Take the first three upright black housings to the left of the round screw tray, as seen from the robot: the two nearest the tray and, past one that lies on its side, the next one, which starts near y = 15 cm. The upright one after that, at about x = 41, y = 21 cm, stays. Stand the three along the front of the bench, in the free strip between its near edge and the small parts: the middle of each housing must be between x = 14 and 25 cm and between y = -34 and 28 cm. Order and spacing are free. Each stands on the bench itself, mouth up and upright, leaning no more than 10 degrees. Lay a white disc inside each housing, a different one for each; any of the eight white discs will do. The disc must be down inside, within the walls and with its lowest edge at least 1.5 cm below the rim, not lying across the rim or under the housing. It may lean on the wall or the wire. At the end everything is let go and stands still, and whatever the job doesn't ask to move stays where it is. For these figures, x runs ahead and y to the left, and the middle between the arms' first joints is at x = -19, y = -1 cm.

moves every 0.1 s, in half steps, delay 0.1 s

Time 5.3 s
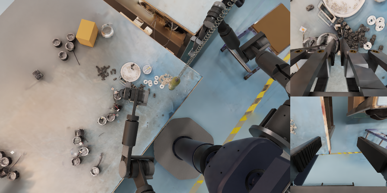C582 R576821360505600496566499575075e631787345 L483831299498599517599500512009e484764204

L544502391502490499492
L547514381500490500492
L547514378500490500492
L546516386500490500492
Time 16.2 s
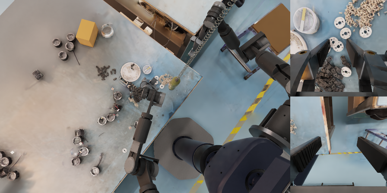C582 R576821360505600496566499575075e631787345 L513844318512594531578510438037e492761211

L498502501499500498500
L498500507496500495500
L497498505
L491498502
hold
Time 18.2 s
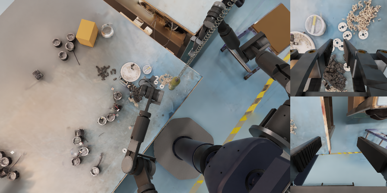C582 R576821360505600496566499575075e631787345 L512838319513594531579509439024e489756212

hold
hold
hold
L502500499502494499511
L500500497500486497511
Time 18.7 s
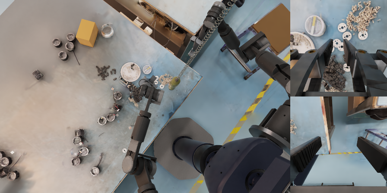C582 R576821360505600496566499575075e631787345 L513837319514594532580508440027e490758211

L501504494501472494508
L501504492502460493500e520568473
L500508487505450491500e532590463
L515510487507438484500
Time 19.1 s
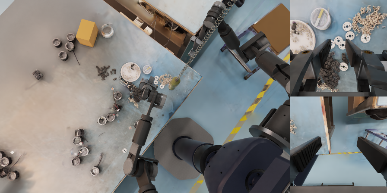C582 R576821360505600496566499575075e631787345 L512837318508593537595505468033e492767207

L510512487507448489500
L507514489508458494500
L506520498503476497500e537538488
L508524504e536522499
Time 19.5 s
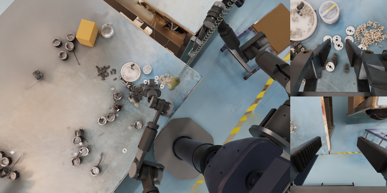C582 R576821360505600496566499575075e631787345 L512840316499591542600502499033e497778202

L509512505
L503504500
hold
hold
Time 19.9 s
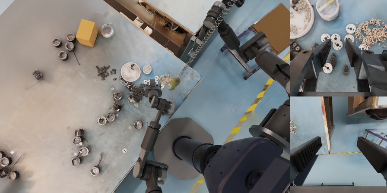C582 R576821360505600496566499575075e631787345 L513842317499591542600501500033e500780202

L498506504
L498514507
L497514505
L497510505
L500504503
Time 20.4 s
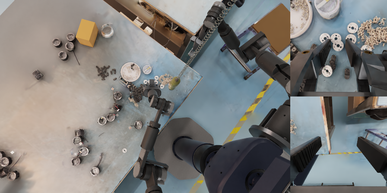C582 R576821360505600496566499575075e631787345 L512845318499591542600501500034e500779203

hold
hold
hold
L500500500502498499489
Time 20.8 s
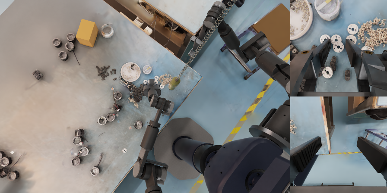C582 R576821360505600496566499575075e631787345 L512845318499591542600501500034e500779203

L500500500502498499489
L499500498500500500493
hold
hold
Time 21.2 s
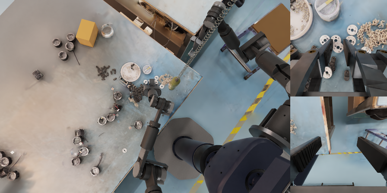C582 R576821360505600496566499575075e631787345 L512844318500590543600500500024e500779203

hold
L500494500
L501486502
L498472501
L498460501
L500472503
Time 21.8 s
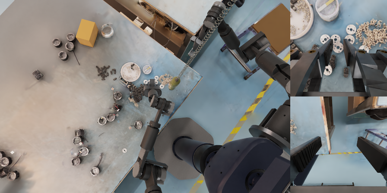C582 R576821360505600496566499575075e631787345 L513840318500591542600500500024e499778203

L500490503
hold
hold
L499492493497502500500
L497484484
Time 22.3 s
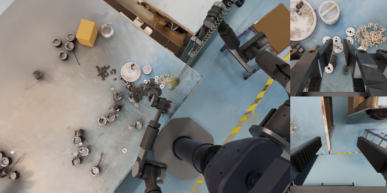C582 R576821360505600496566499575075e631787345 L513839317500591541600500500024e498778203

L488482461493510504500
L483488436488516505500
L475490417485518507500
L472492401482522507500e472516469
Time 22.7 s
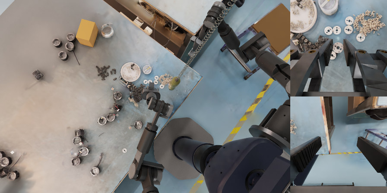C582 R576821360505600496566499575075e631787345 L510835304501594533599502489024e493778200

L471492399481524505500e473516468
L474490400481524505500
L473492398481526505500
L470492398481524505500
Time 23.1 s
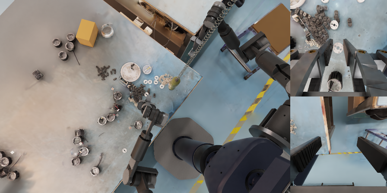C582 R576821360505600496566499575075e631787345 L505833282503598518595503469024e487780194

L470492401483524504500e480516467
L472494404483524501500e488520466
L477506425487516500500
L472516445491512502500
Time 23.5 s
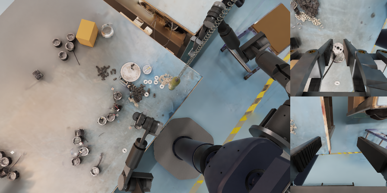C582 R576821360505600496566499575075e631787345 L499832263502600506588501453024e482782187

L479520465496506501500
L486520486e511520485
L492512494e516516497
L503504497
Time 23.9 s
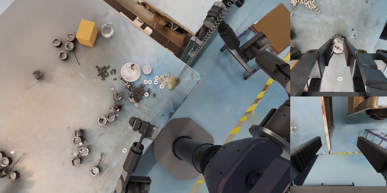C582 R576821360505600496566499575075e631787345 L496835258502600504587500451024e480784183

hold
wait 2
L500500500500500500508
L500500500500500500508
L500500500500502500506
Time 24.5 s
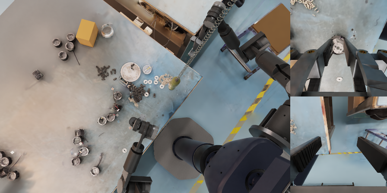C582 R576821360505600496566499575075e631787345 L496835258502600504587500451029e481785183

hold
hold
hold
hold
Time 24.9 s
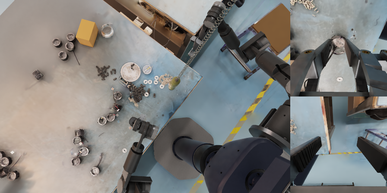C582 R576821360505600496566499575075e631787345 L496835258502600504587500450030e481785184

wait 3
L505488506500500500534
L509476514500500500534
L481480539505508496523
L452488561511514494506
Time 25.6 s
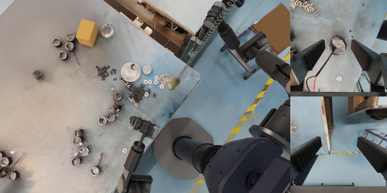C582 R576821360505600496566499575075e631787345 L496833261504600504585499447062e481782186

L430490579511512494500e476456525
L422490591511514494500e478442536
L426486598512516493500
L428484601511516491500
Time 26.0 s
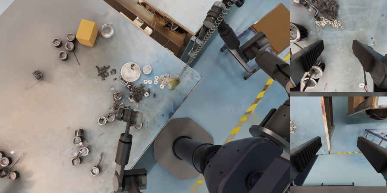C582 R576821360505600496566499575075e631787345 L481832280511599512577500436063e477771192

L431494586509512492500
L435504569508508494500
L453506544505506493500e494430534
L471502524e494444524
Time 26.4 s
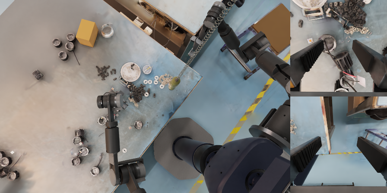C582 R576821360505600496566499575075e631787345 L469833295519597518571499430063e475757201

L479502509
L495498504
hold
hold
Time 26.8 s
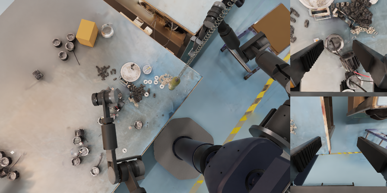C582 R576821360505600496566499575075e631787345 L466833296518597517572499430063e475751204

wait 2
L495508504502502499500
L489514506
L491528505
L493540504
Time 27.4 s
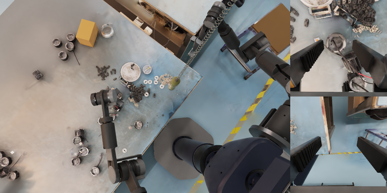C582 R576821360505600496566499575075e631787345 L464837297519597518571499429063e476750206

L498534501
L503520500
L502508499e495500497
Le492500494
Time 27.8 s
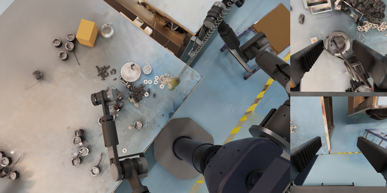C582 R576821360505600496566499575075e631787345 L465842298520596518571499429063e478749207

L496502498
hold
hold
hold
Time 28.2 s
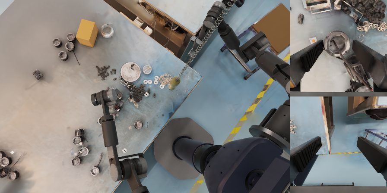C582 R576821360505600496566499575075e631787345 L464842298519596518571499429063e478748207

hold
L500500500500500500477
L500500500500500500477
L500500500500500500485
L500500500500500500491
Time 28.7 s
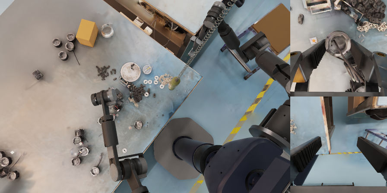C582 R576821360505600496566499575075e631787345 L464842298519596518571499429049e477748207

L500500500500500500491
L500500500500500500491
L503486500
L503472497500498500490
L518464490501480502490
L533462480501462502490
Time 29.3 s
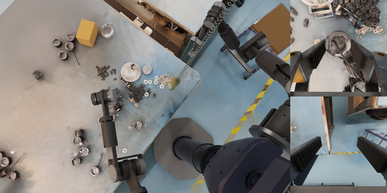C582 R576821360505600496566499575075e631787345 L466834298517596520577500436049e475753203

L552486465500450500490
L565504459500438500490
L575512456500436500490
L578512456502436499490
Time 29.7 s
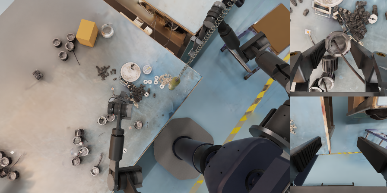C582 R576821360505600496566499575075e631787345 L478832291506597525598500478049e475770192

L579510458502436499490
L581510459499436498490
L585508461500436497490
L585506461502436499490e599560506
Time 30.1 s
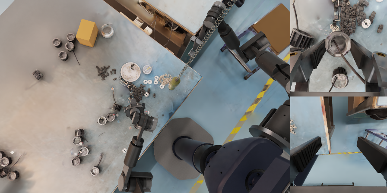C582 R576821360505600496566499575075e631787345 L492834281491597524595500532050e487785188

L582508464502440499490e603552508
L583510468500444497490
L559524477500462497490
L539536488500478497490
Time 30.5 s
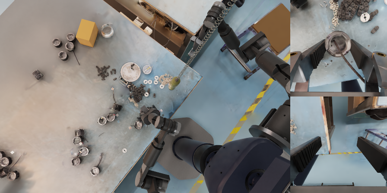C582 R576821360505600496566499575075e631787345 L506836274482596520574500567050e503793189

L518532490499488498490
L509524495
L502512499
L500504500
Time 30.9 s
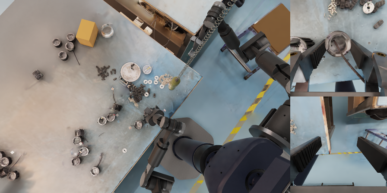C582 R576821360505600496566499575075e631787345 L508841273482597518571500571050e507796188

hold
hold
hold
L502500499500500500514
L500500500500500500514
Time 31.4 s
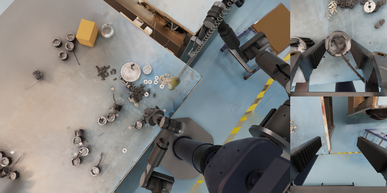C582 R576821360505600496566499575075e631787345 L508841273482597518571500571051e507796188

L500500500500500500511
hold
hold
hold
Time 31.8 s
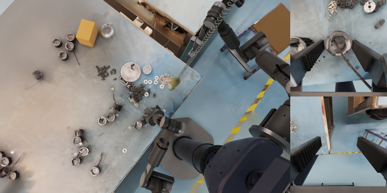C582 R576821360505600496566499575075e631787345 L508841273482597518571500571061e507795188

hold
L500484500
L500470503500504500500
L503458526504524502500
L506450542507540505500
L504468559511556507500
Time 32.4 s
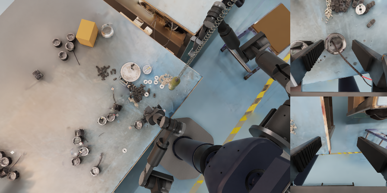C582 R576821360505600496566499575075e631787345 L510834277484596523581500558061e504793190

L506488573514570507500
L502498568512572505500
L501498567512572505500e463482497
L499498568514570504500e470480501
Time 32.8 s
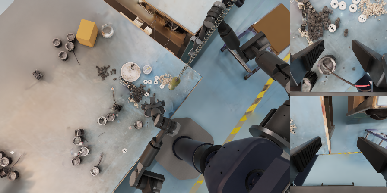C582 R576821360505600496566499575075e631787345 L513833293499593538600500503061e494787191

L508498572513570497500
L502498571513570497500
L498496572513568497500
L502504566509558495500
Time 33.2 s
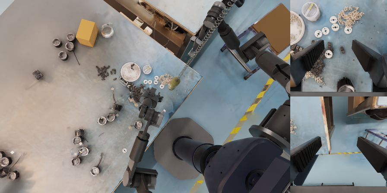C582 R576821360505600496566499575075e631787345 L516834308525588540585500448061e488778196

L507512562506548495500
L510518544503528497500
L510518525502506499500
L509512511
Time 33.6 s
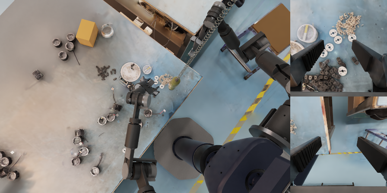C582 R576821360505600496566499575075e631787345 L517837318535586537571501430061e488768204

L504504502
hold
hold
hold
L507510505500500500474
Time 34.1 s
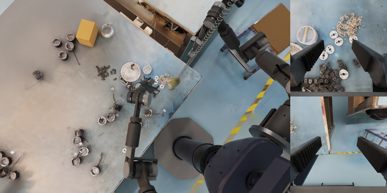C582 R576821360505600496566499575075e631787345 L517837318536586537571501430061e490768206

L513520510500500500474
L516528510499502498483
L517530512
L513524510
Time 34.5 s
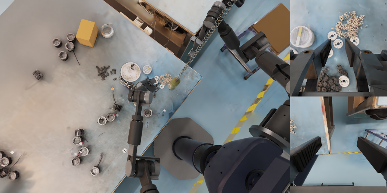C582 R576821360505600496566499575075e631787345 L521843320537585536571499430033e491767207

L505520506
L503510503
hold
hold
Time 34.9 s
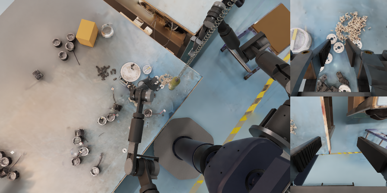C582 R576821360505600496566499575075e631787345 L522844322537585537571500429034e491764209

hold
L500500500500500500490
L499500498500500500490
L500500497498500501492
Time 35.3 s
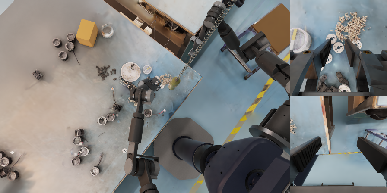C582 R576821360505600496566499575075e631787345 L522844322537585537571500429023e491763209

hold
hold
hold
L499494498
L500486500
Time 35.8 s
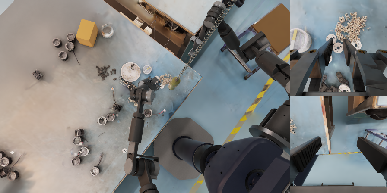C582 R576821360505600496566499575075e631787345 L522844321537586536571500429024e491763209

L498472501
L498460501e498506494
L498474501e501510494
L505492503
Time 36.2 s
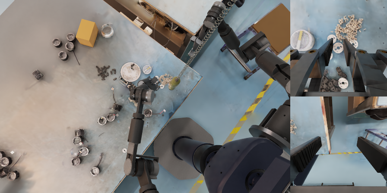C582 R576821360505600496566499575075e631787345 L521838321536586536571500429024e491763209

hold
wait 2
L500490497499496498500
L496482493496492498500
L490484482491480495500
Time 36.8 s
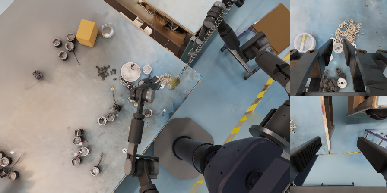C582 R576821360505600496566499575075e631787345 L522836321536586536573498432024e490764208

L486490470485470492500
L482494460481462487500
L480496457480454483500
L477498454480452483500
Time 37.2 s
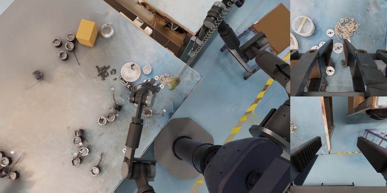C582 R576821360505600496566499575075e631787345 L519834313534587534589482458024e486768203

L478498451480450483500
L478496451477446488500e500534472
L478498451471444493500e508522488
L486494457470444489500
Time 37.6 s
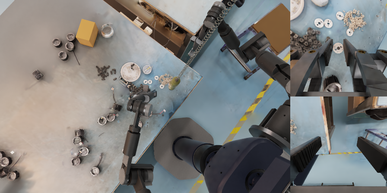C582 R576821360505600496566499575075e631787345 L513834302529591531595469504024e484774197

L484492459471442487500
L483492457473442486500
L486494457475444482500
L481494456474440485500
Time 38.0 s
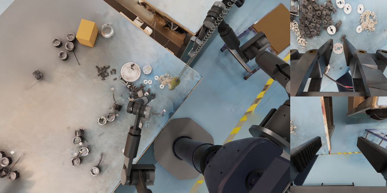C582 R576821360505600496566499575075e631787345 L510832292527594523578465552024e485776196

L480494454474438490500e484502484
L481496456473444499500e482490497
L475496454470448507500
L481492458468448506500
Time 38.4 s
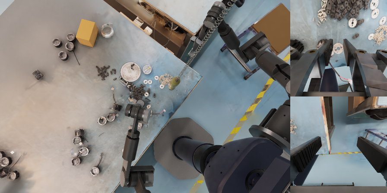C582 R576821360505600496566499575075e631787345 L505832281521597512543480588024e485777195

L487492462467450501500
L496504470476462499500e493478514
L505514478483472498500e487486503
L502520483489486499500
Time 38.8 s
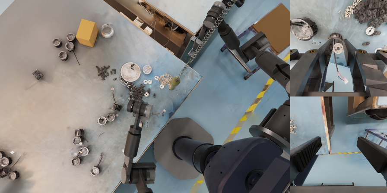C582 R576821360505600496566499575075e631787345 L504833274519598499513498599024e486774198

L509518495
L506510498
hold
hold
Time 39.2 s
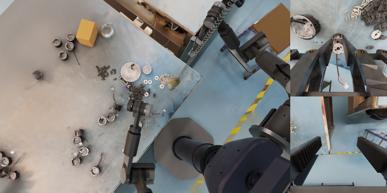C582 R576821360505600496566499575075e631787345 L504834273519598498512500599024e485774198

hold
L500500500500498500508
L500500500500498500508
L500500500500500500506
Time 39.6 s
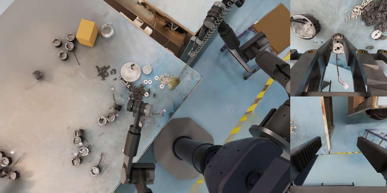C582 R576821360505600496566499575075e631787345 L505835273519598498512500599029e485774198

hold
hold
hold
hold
